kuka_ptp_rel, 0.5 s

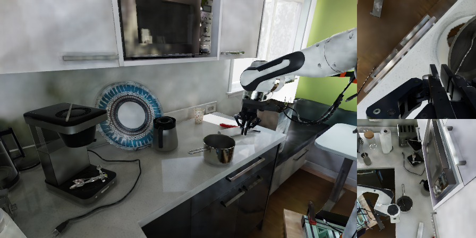R joints -27 -3 -20 -118 8 114 22, 387 -366 161, 7 12 -99, 95 28 10, 12. Camera 323 539 561, 40 -84 -36, -90 -43 0

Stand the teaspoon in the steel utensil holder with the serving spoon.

PTP_REL {A1 -0.44, A2 10.78, A3 0.09, A4 14.74, A5 10.64, A6 -12.72, A7 12.09}
GRIP(32.0)
